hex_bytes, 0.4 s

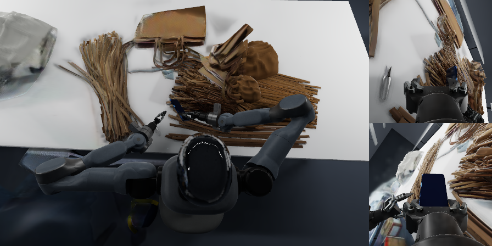R -32 1085 439, -86 39 32, 49 79 37, 82. L -153 1080 422, 35 59 72, 56 -75 35, 81. Camera 1215, -2 95 33, 100 2 0

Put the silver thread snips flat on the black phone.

6DB8A577160377951799A77065573BAD0789974597
